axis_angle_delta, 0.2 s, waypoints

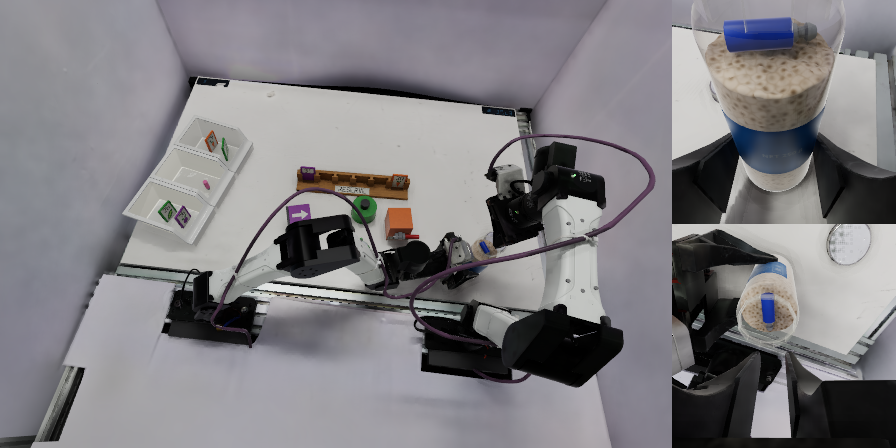R 178 -331 190, 24 10 -97, 41 -91 1, 20. L 180 -315 47, 28 -96 -2, -96 -28 0, 59. Camera -198 5 891, 47 3 -88, 11 -99 2

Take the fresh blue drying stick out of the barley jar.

right position: 0.6 0.8 0.3; rotation: 0.63 -0.77 0.11 3.0; gripper: 1.9
left position: 0.0 0.0 0.0; rotation: 0.10 -0.51 -0.85 0.3; gripper: 1.9
